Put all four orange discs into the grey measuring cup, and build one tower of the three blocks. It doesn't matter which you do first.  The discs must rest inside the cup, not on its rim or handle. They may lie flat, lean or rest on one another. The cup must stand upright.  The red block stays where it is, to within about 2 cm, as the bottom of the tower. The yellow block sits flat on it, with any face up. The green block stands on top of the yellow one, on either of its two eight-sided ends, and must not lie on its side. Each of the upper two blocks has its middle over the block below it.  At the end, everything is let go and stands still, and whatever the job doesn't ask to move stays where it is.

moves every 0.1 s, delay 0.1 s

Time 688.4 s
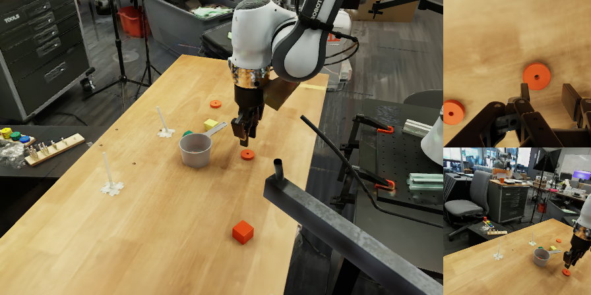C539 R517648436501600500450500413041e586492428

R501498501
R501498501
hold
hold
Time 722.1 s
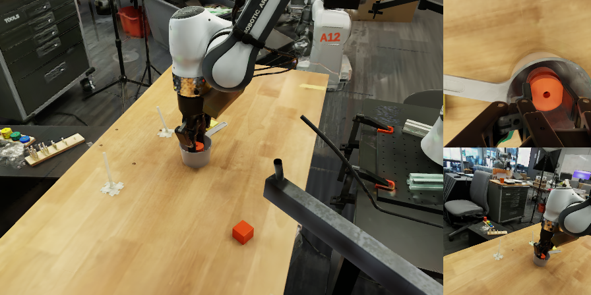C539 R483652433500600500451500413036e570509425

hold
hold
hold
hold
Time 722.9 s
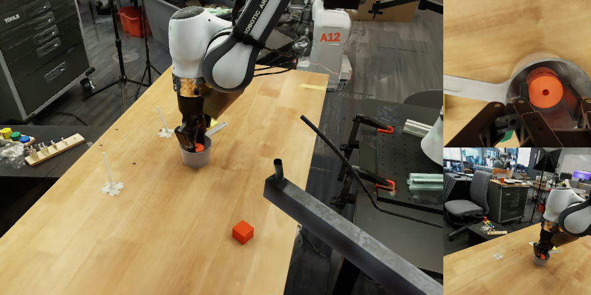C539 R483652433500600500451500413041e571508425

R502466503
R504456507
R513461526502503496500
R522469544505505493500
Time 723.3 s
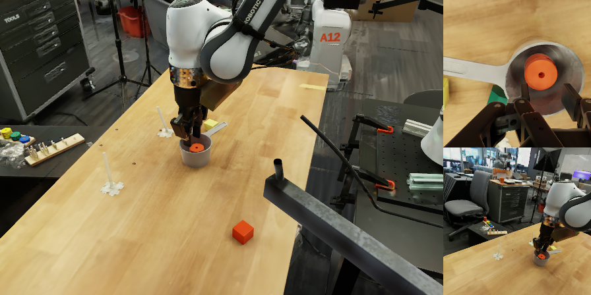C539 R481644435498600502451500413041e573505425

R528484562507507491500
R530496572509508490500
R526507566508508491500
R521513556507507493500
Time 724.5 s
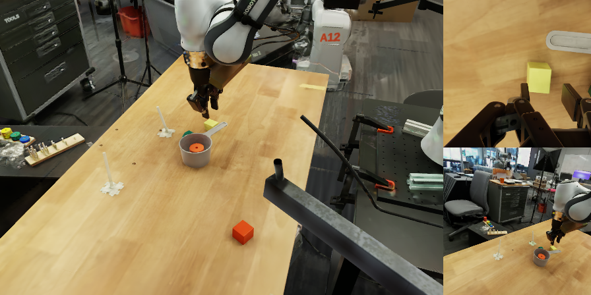C539 R492645465509599514443517420041e573506428

R498503502
R499503501
hold
hold
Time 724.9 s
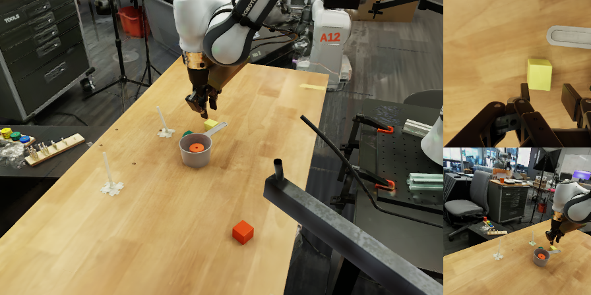C539 R491646466509599515443517420041e572507429

R502499498
R502498498
R501498499
R501498499
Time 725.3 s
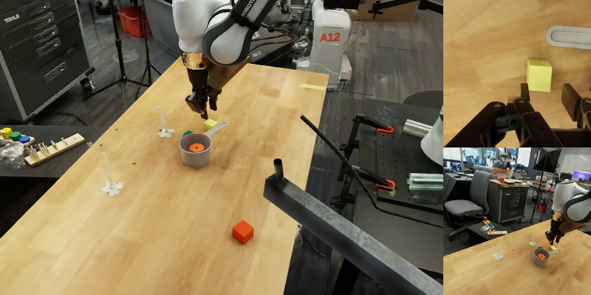C539 R491646466510599514443517420041e572507429

R501498500
R501498500
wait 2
R503508501499501500515
R505518502499501500515
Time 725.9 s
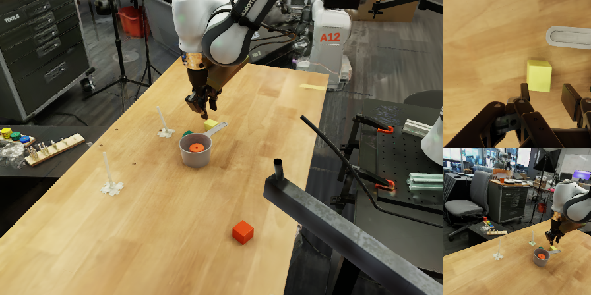C539 R491646466510599514443517420044e572508429

R506529504500501500512
R506539504
R502538504
R498534504
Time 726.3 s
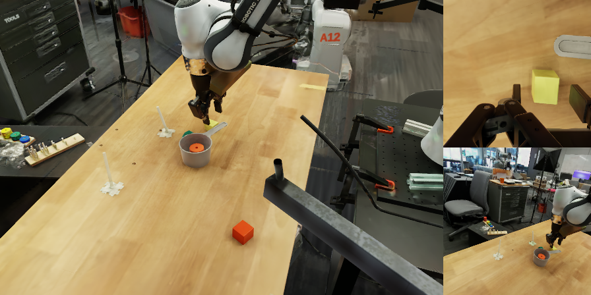C539 R495653466513598513442518420056e571510430

R495523505
R492513505501499503500
R492507505501499503500
R492504505501499503500
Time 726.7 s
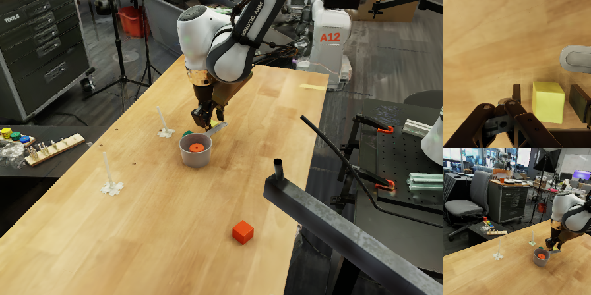C539 R495658466513598513442518420056e569513431

R493504504501499503500
R494505504
R496505503
R497505503
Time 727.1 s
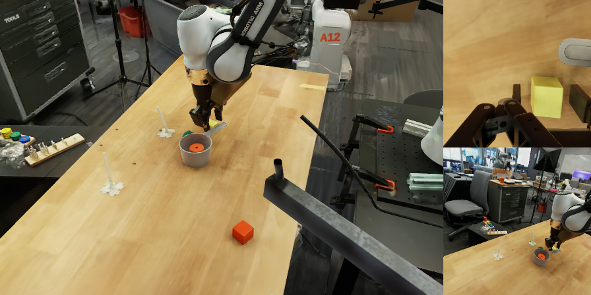C539 R494658467511599513442517420056e568514431

R499503502
R499501502
hold
hold
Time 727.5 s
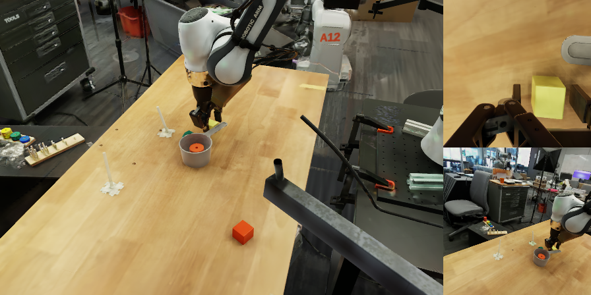C539 R493659468510599513442517420056e568515431

hold
hold
hold
hold
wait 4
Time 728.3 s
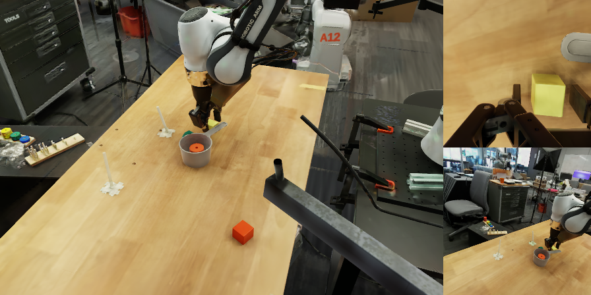C539 R493659468510599514442517420056e568515431

hold
hold
R501500499500501500460
R501500499499501500460
R501499499499501500460
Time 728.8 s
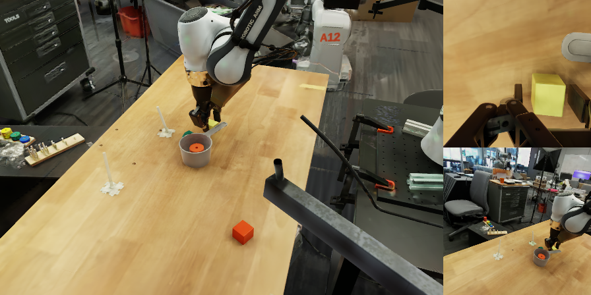C539 R493659468510599514443517420044e568515431

R501499499499501500460
R501499499499501500466
R501499499499501500472
R501489499499501500472
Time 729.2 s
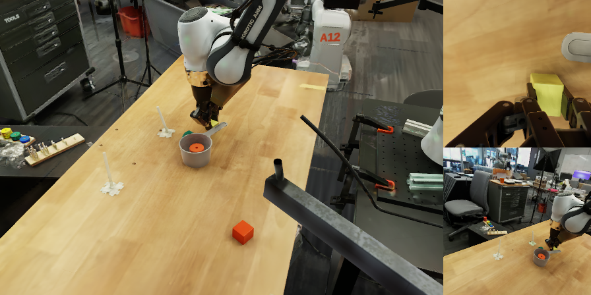C539 R493659468510599514443517420028e568514431

R501480499499501500472
R502456496
R504435493
R509417480499502499490
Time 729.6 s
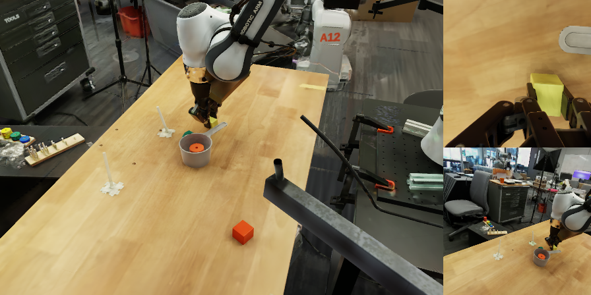C539 R491653469509599514442517421028e571510430

R514408467
R521418443499503499490
R526432426499504499490
R531457411499505499490
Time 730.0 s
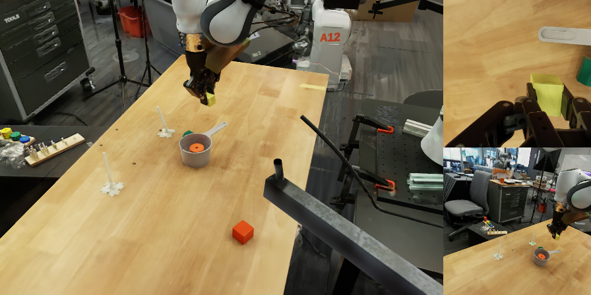C539 R491629458509599514441517421028e580498424

R533477405499506499490
R534490405500506499490
R533496408500507499490
R531496410500507500490
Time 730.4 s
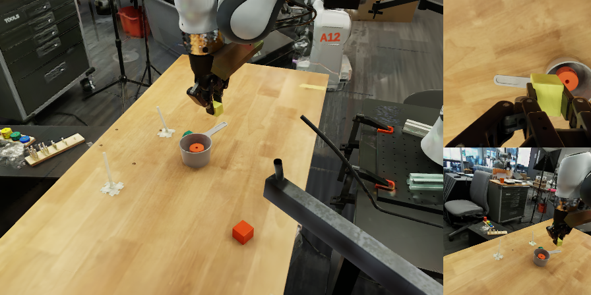C539 R498624429511599513439517423028e587490415

R528495412500507500490
R527493413500506501490
R526493413501506501490
R525499414501507500490
